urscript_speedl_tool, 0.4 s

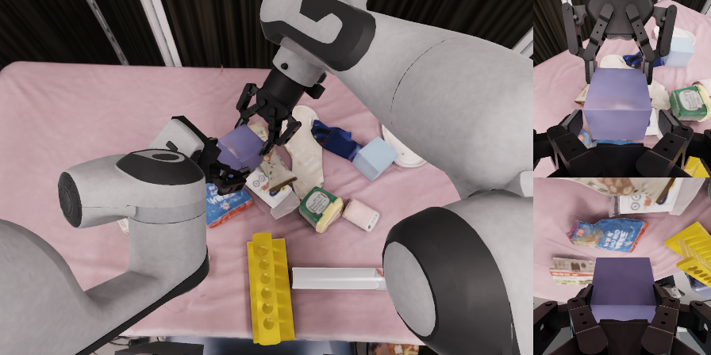R -26 649 340, -50 71 -50, 70 -1 -71, 61. L -69 637 293, 51 70 50, 71 -2 -70, 85. Camera 845, 1 93 36, 100 -1 0

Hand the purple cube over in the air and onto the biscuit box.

speedl(in_tool([0.000, 0.000, 0.000, 0.00, 0.00, 0.00]), a=5) # right
rq_move(194) # right
speedl(in_tool([0.000, -0.001, 0.011, 0.00, 0.00, 0.00]), a=5) # left
rq_move(0) # left
